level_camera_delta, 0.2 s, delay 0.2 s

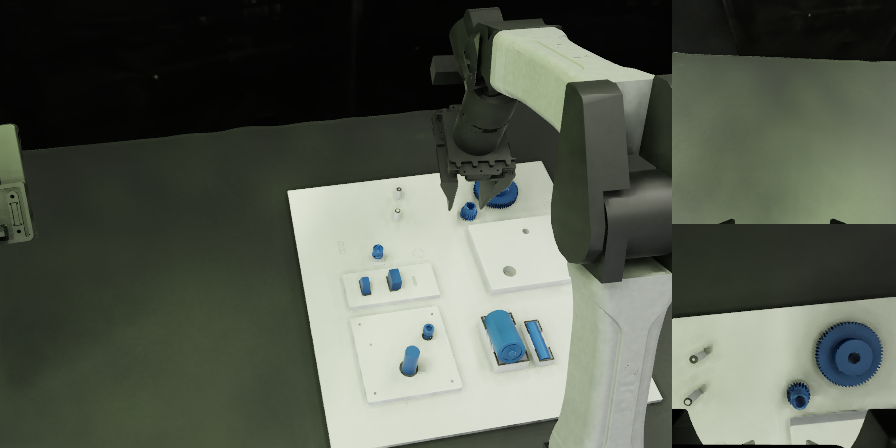R 180 648 560, -1 97 23, 100 -1 7, 39. L -323 499 383, -15 72 68, 98 0 21, 73. Camera 714, 1 78 63, 100 -2 0

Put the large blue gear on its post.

R538502547511505501501 L500500500
